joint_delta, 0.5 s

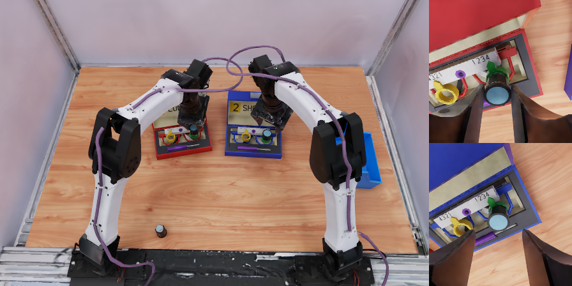R joints 23 122 109 -67 16 54, 407 -150 102, 27 -19 -94, -53 -85 2, 55. L joints -29 127 109 -54 -6 -17, 421 89 71, 31 -6 -95, -18 -98 0, 29. Camera -184 -10 942, 53 3 -85, 3 -100 -2

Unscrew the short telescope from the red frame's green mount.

R500500500500500500501 L490538558404403223483
